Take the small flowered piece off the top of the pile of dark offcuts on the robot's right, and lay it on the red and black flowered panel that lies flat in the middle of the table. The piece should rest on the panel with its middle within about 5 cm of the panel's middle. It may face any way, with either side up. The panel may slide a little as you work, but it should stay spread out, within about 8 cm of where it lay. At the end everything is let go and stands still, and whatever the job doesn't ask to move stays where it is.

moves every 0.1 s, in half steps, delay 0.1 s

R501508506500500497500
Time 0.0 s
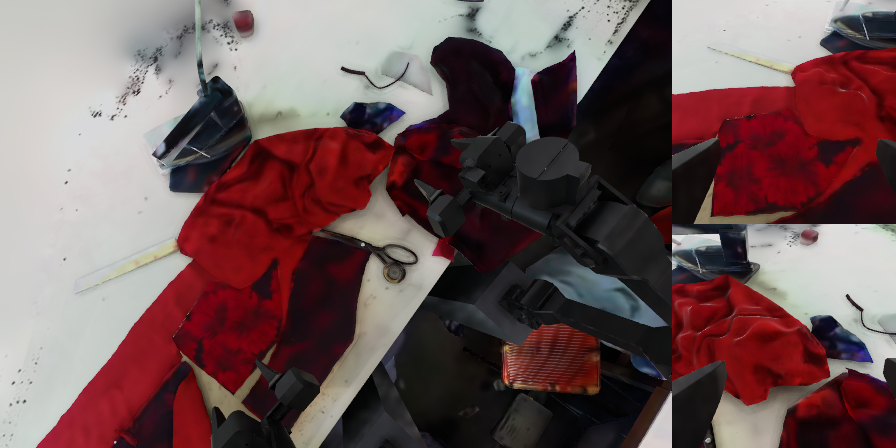C582 R535634295442560555568498573086 L458637209442562553567500574086

R503526522500496487500
R505554545497492475500
R510576564495488468500
R521598576492484463500
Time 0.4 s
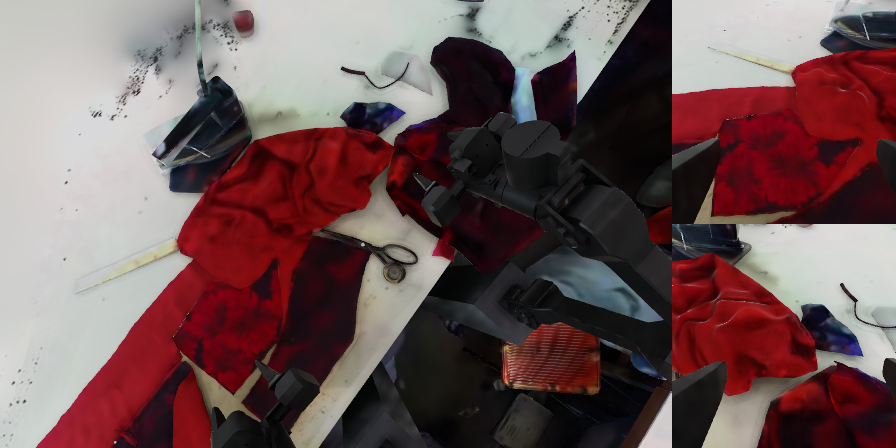C582 R536641302447567553565491576086 L458637209442562552567500574086

R533610580490480461500
R544616579485478465500
R552614572482478471500
R555606559483480476500
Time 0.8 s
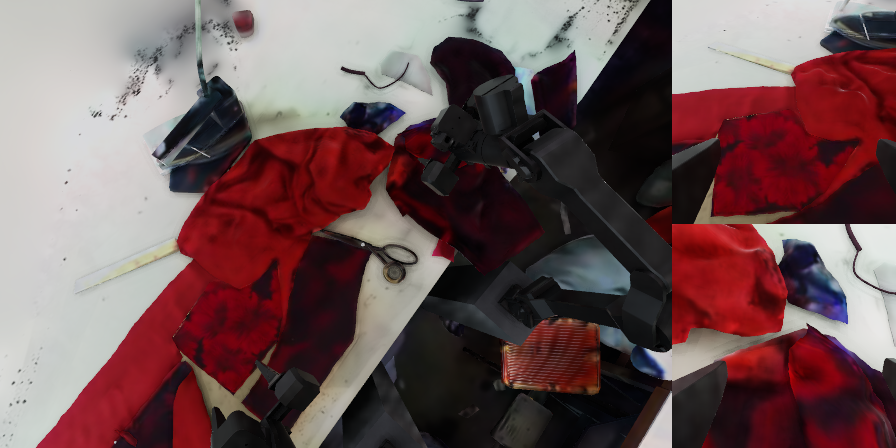C582 R544664317460583539550485585086 L458637209442562553567500574086

R552592544484482482500
R543572532486486489500
R526542518491490495500
R509516507
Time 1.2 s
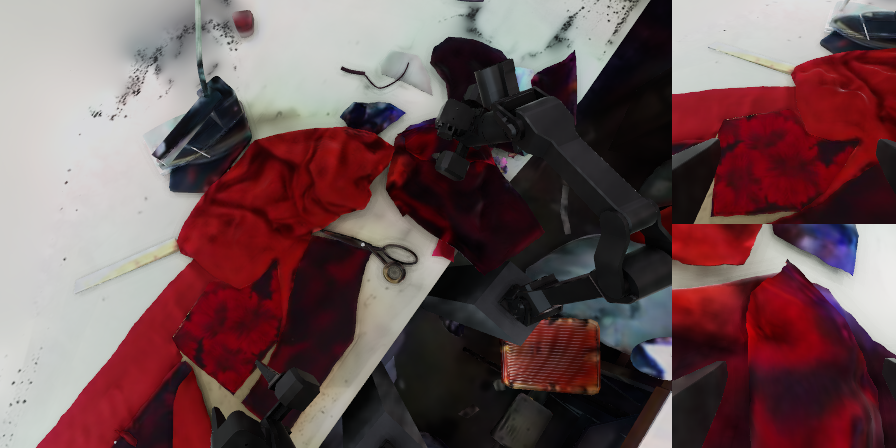C582 R554681326466591525539490592086 L458637209442562553567500574086

hold
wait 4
R500502500
R500506500
R498508499
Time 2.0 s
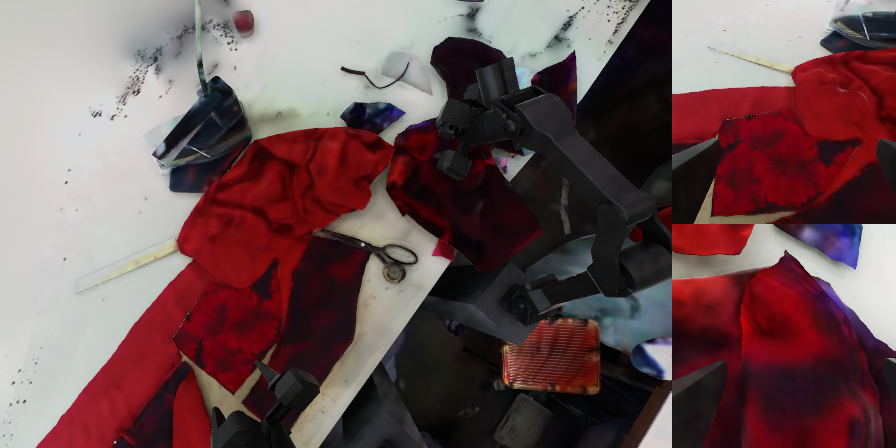C582 R554683326466591523537490592086 L458637209442562553567500574086

R498510499
R498510499
R498510499
R500512497
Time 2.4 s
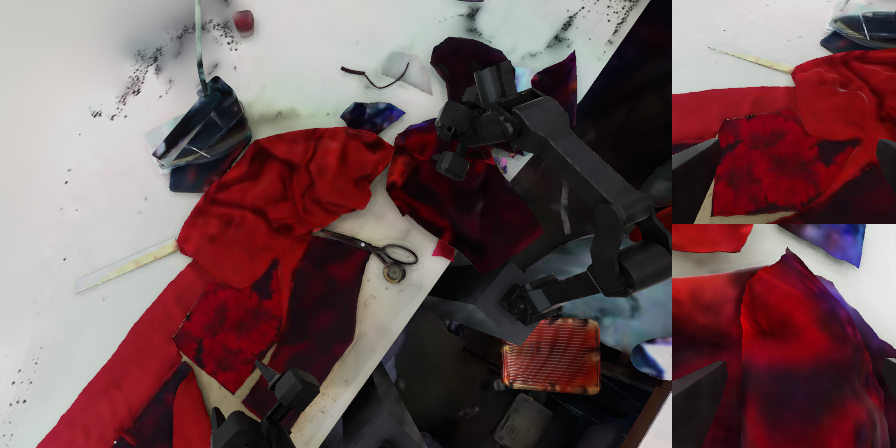C582 R554685326466591523537490592086 L458637209442562553567500574086

R498510499
R498510499
R498510499
R500508500
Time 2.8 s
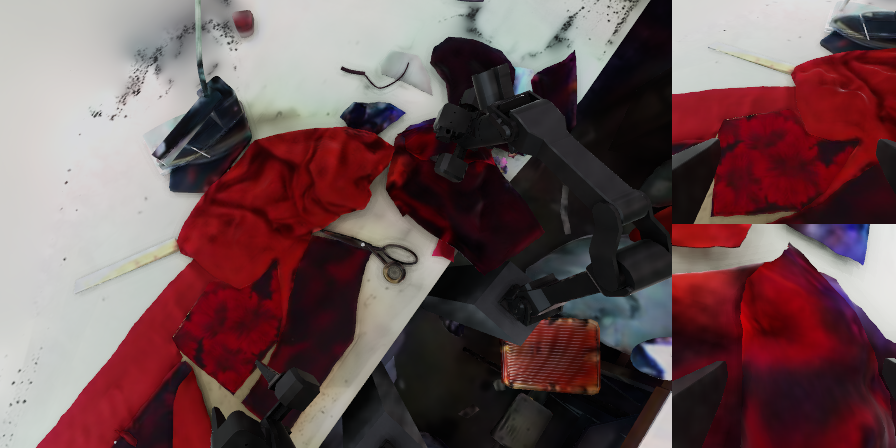C582 R554686326466591523537490592086 L458637209442562553567500574086

R500508500
R500508500
R500510500
R498512499
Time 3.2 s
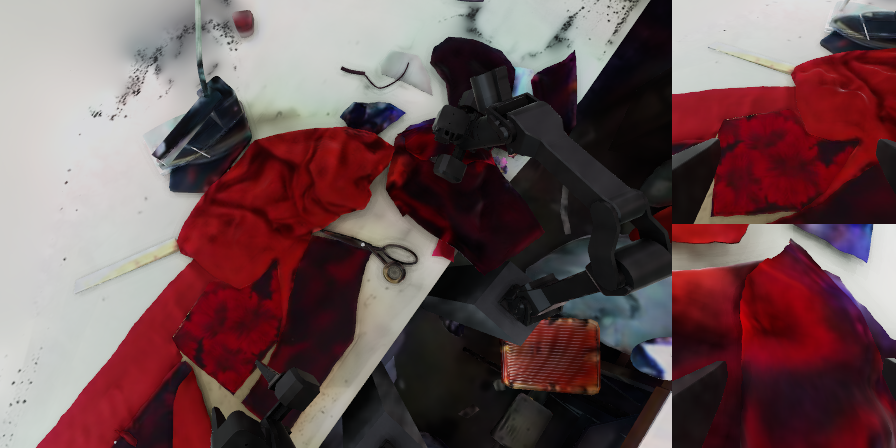C582 R554688326466591523537490592086 L458637209442562553567500574086

R501510498
R500510500
R500510500
R500510500
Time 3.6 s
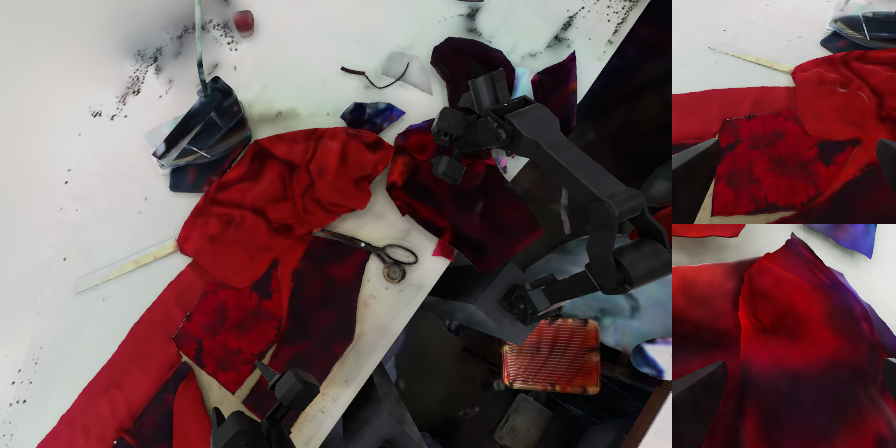C582 R554690326466591523537490592086 L458637209442562553567500574086

R500512497
R500510500
R500508500
R498510499
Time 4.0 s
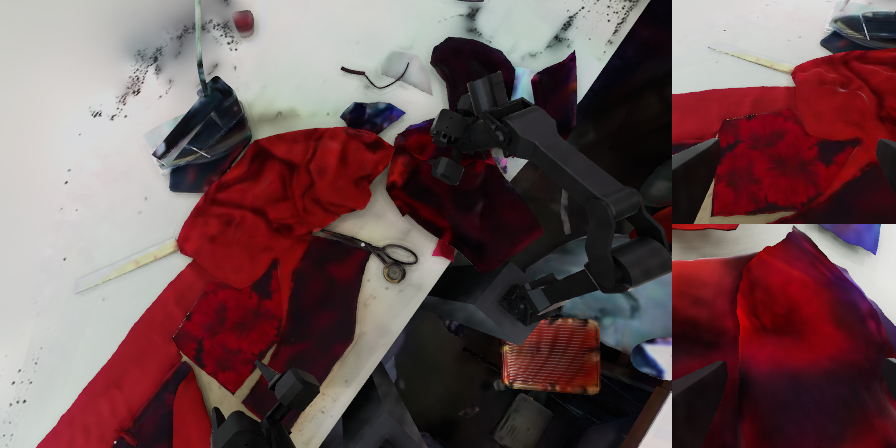C582 R554692326466591523537490592086 L458637209442562553567500574086

R498510499
R498510499
R501510498
R501510498
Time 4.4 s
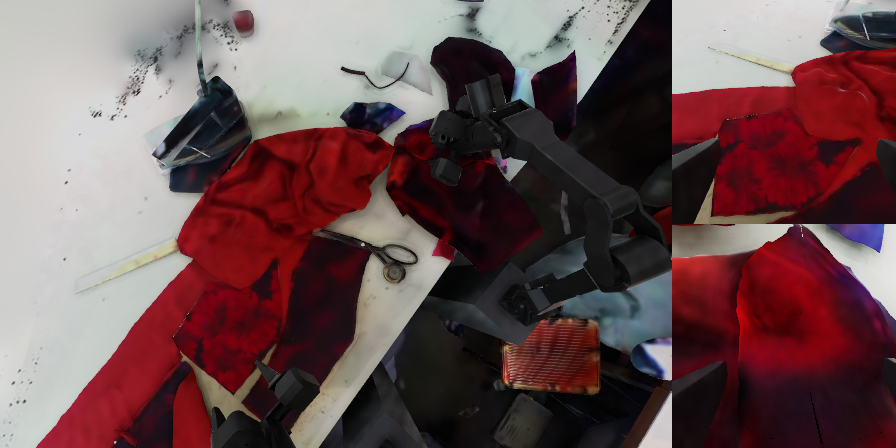C582 R554693326466591524537490592086 L458637209442562553567500574086

R501512498
R498512499
R500512500
R500500500
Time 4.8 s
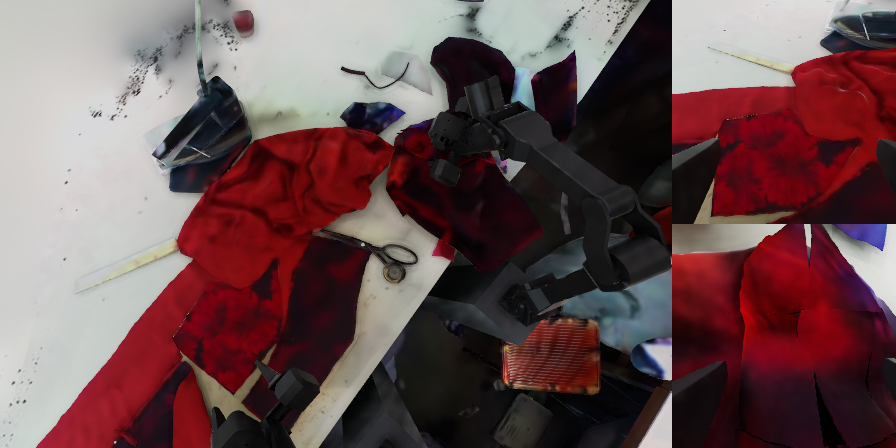C582 R554694326465591524537490592086 L458637209442562553567500574086

R500500500
hold
R501506498
R501500498500500500482
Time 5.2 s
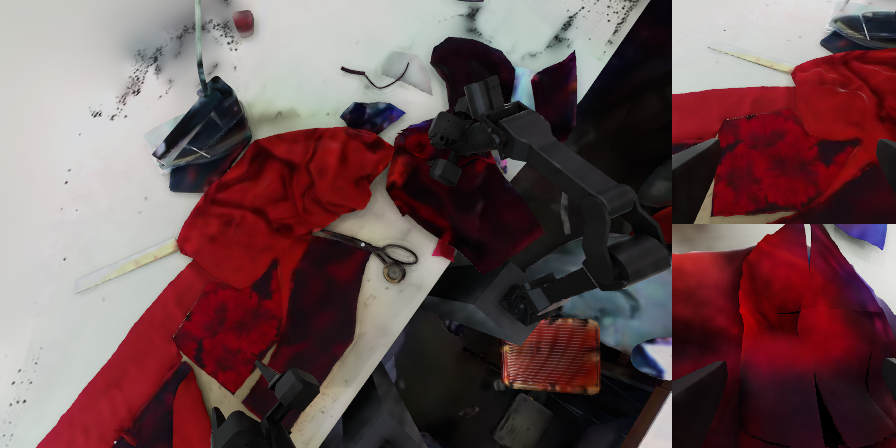C582 R554695326466591524537490592086 L458637209442562553567500574086

R501500498500500500482
R500498497500500500472
R500498497498500499479
R501494498498500499465
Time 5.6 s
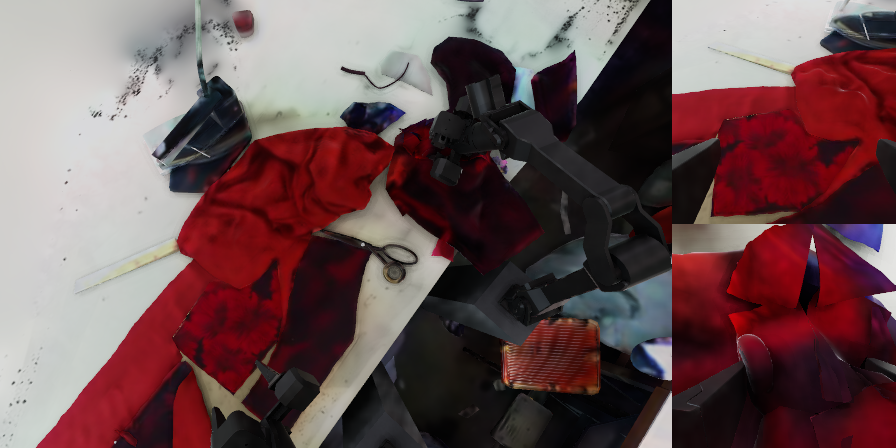C582 R554694326465591524537489592053 L458637209442562553567500574086

R500494497498500499481
R501492498500500500462
R500492497499500502473
R497494498499500502485
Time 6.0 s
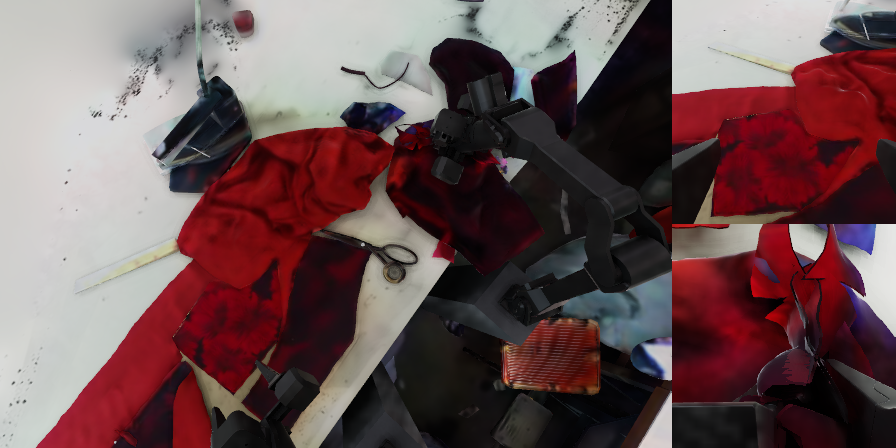C582 R554692326466591525538489592014 L458637209442562553567500574086

R500496497498500499488
R500498497500500500488
R500498500500500500488
hold
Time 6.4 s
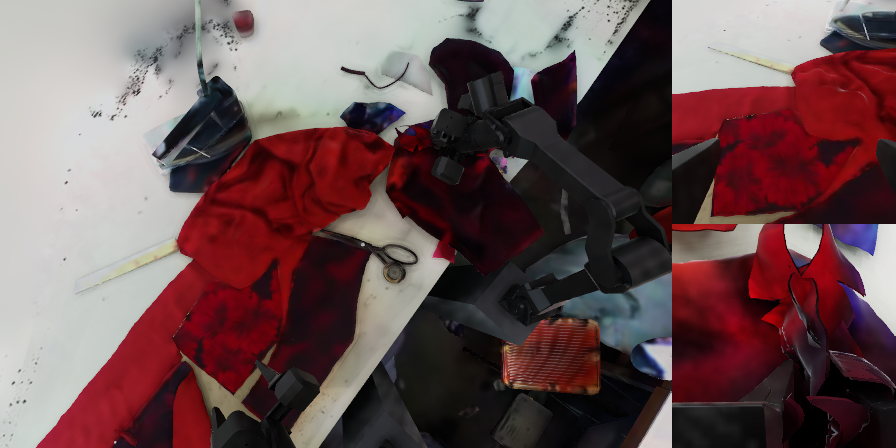C582 R554691326466591524538490592013 L458637209442562553567500574086

hold
hold
R500488500 L501494498
R498478499 L500490497
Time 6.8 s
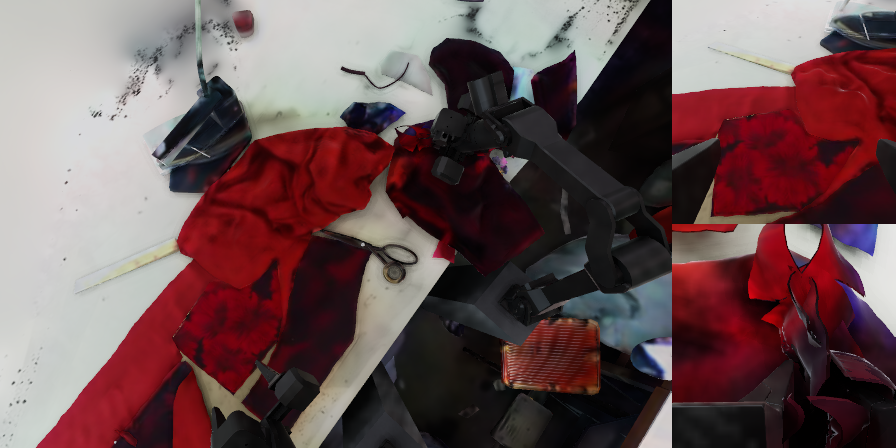C582 R554691326466591524538490592013 L458637209442562553567500574086

R498468499 L501488496498500499500
R498468499 L499488494
R498470499 L501486496497500498500
R500468500 L500488497
